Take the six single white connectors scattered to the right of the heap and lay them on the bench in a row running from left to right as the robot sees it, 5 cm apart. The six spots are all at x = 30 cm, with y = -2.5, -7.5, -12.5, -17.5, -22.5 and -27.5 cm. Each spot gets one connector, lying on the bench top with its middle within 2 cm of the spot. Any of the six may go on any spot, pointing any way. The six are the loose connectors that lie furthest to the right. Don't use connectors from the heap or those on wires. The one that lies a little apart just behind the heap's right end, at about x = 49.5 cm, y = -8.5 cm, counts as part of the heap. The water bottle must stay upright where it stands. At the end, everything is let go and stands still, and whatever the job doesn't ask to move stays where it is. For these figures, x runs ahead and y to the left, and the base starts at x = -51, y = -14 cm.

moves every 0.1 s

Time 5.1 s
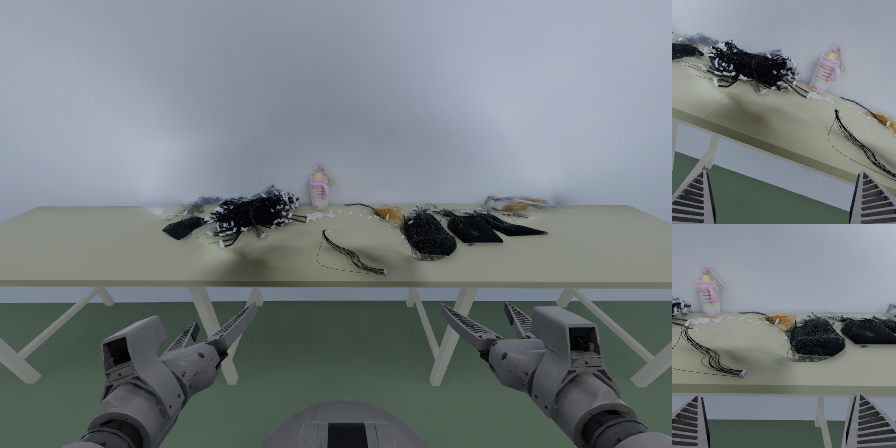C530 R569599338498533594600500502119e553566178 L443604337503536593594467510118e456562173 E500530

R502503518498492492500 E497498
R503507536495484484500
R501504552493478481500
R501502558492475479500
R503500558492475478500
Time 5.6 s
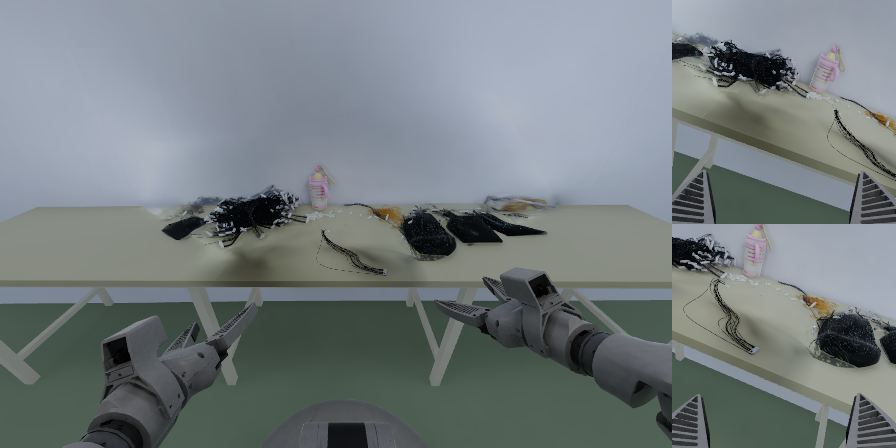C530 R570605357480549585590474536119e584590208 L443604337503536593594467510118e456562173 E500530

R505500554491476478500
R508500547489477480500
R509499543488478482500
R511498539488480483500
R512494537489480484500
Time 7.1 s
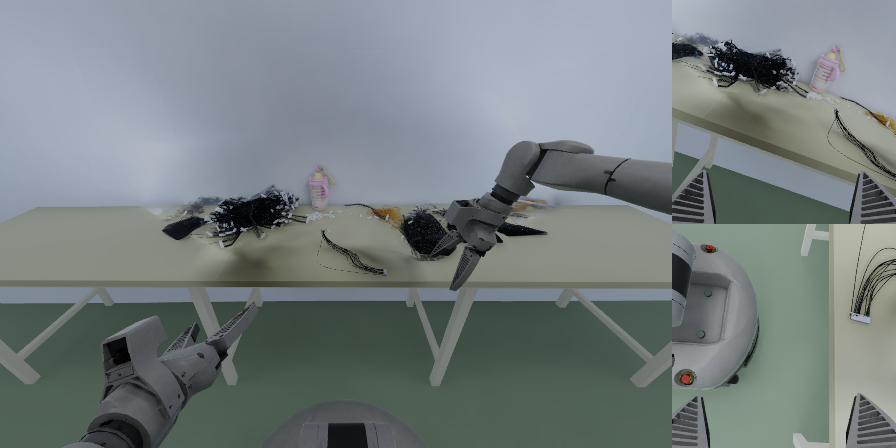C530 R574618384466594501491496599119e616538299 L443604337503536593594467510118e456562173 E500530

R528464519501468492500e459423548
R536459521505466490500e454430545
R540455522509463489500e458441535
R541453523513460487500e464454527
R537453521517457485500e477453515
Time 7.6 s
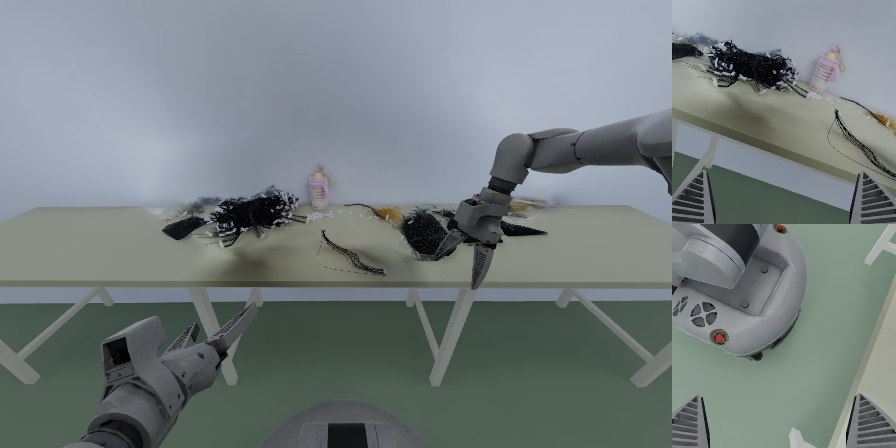C530 R584615383478597488449499586119e605520311 L443604337503536593594467510118e456562173 E500530

R525460513518457486500e490448502
R511474501516464488500
R509485491514469488500
R505484492514474489500
R504486495514479490500e526471463
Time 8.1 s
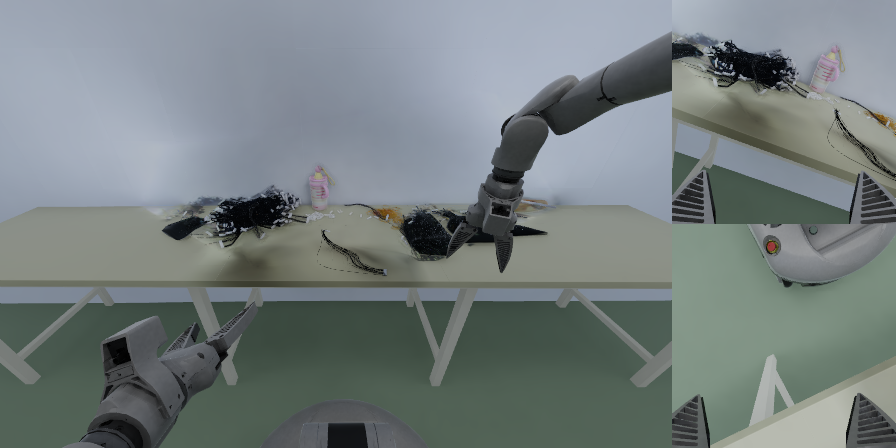C530 R593607381505600509409501542119e606493304 L443604337503536593594467510118e456562173 E500530

R501490499509490495500e522493475
R498496499503499501500
R502498501
hold
B505500502
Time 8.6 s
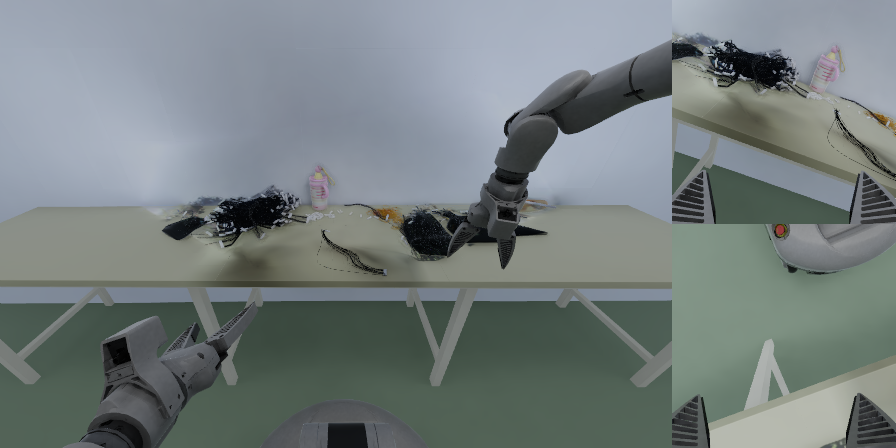C530 R593605381506599514407500537119e611492299 L443604337503536593594467510118e456562174 E500530

B510500504
B515501506
B519501507
B520501508
B521502508
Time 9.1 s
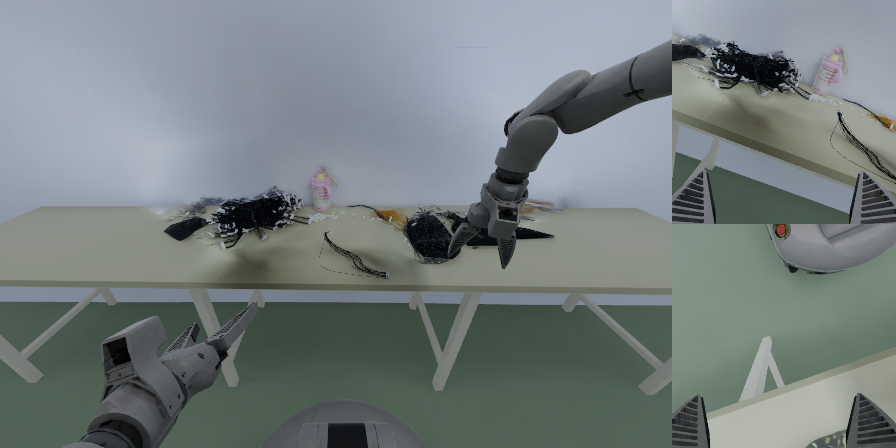C530 R594605381506599514407500537119e611492298 L444604337503536593594467510118e456562173 E500530

B521502508
B521502507
B522502507
B522502507
B522503508
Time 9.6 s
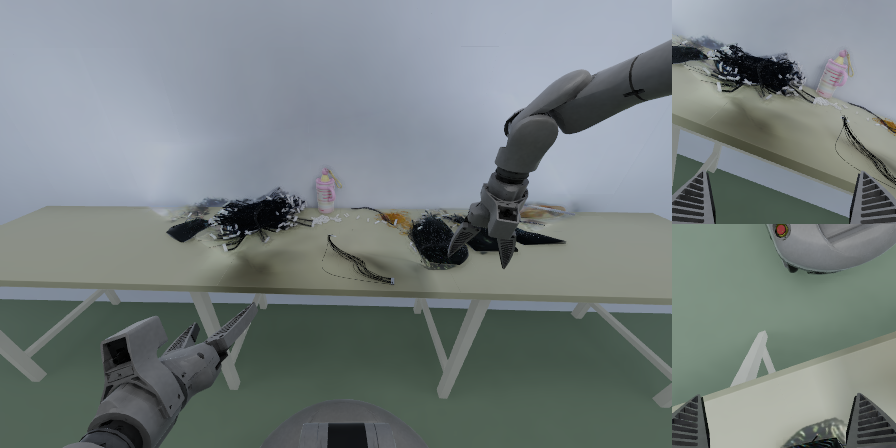C530 R594606385506599514407500536119e613493302 L445605339502536593594467511118e459563176 E500530

B522503508
B521503508
B521502507
B521502507
B521502508
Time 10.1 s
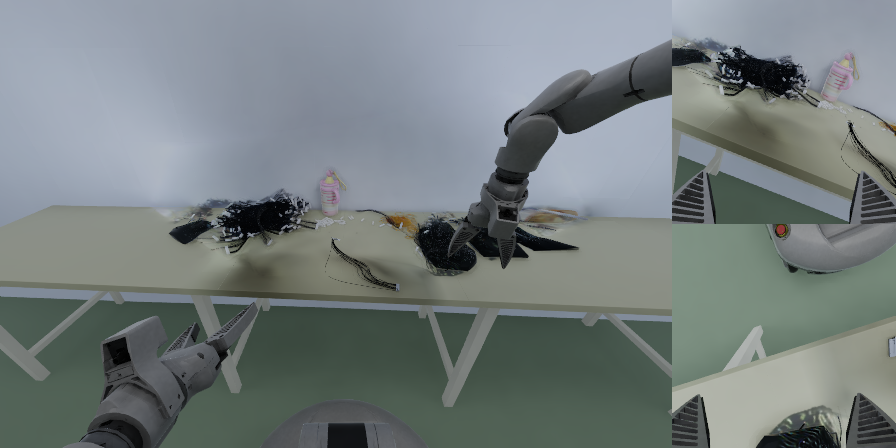C530 R595607381506599514407500536119e613494298 L445606335502536593594467511118e459564172 E500530

B521502508
B522503508
B522503507
B522503507
B522502507
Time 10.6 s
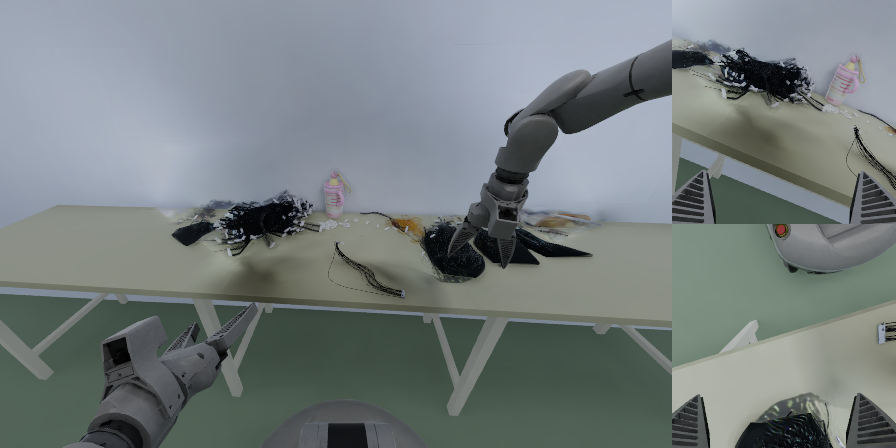C530 R594604383506599514407500537119e612491300 L445603338503536593594467510118e457561174 E500530

B521502508
B521502508
B521502508
B521502508
B522502507
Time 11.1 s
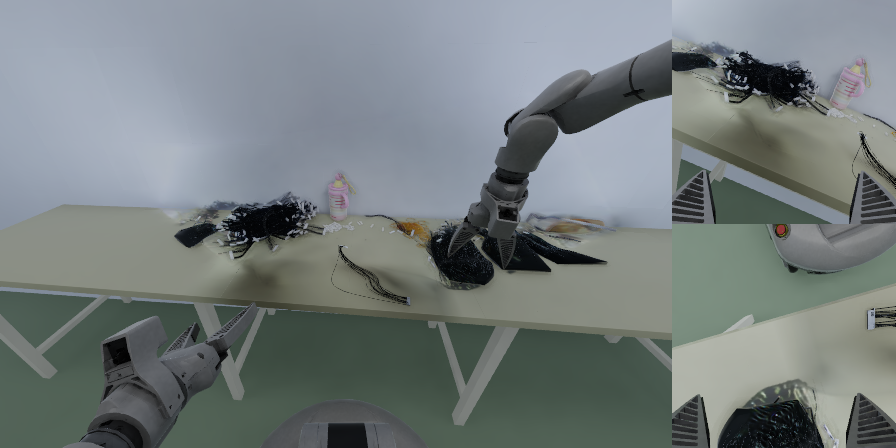C531 R591607382506599514407500537119e608494299 L441606338503536593594467510118e453563175 E500530

B522503507
B522503507
B522503508
B521502508
B521502508
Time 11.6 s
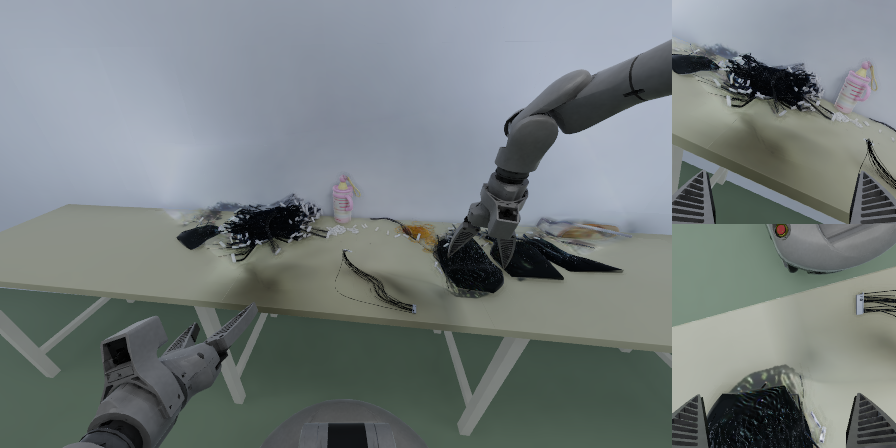C531 R592607382506599514407500537119e610494299 L443606337503536593594467510118e456563174 E500530

B521502508
B521502507
B522502507
B522502507
B522502508
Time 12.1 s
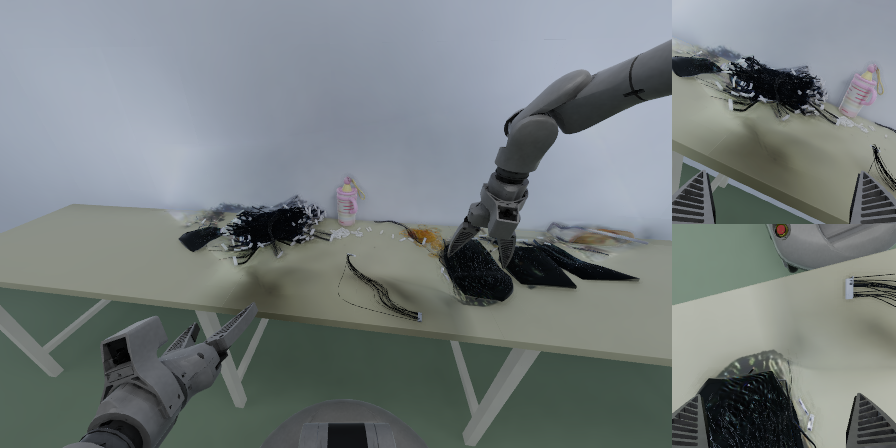C531 R590605380506599514407500536119e608492298 L440604335502536593594467511118e454562171 E500530

B522503508
B521503508
B521503508
B521502507
B521502507
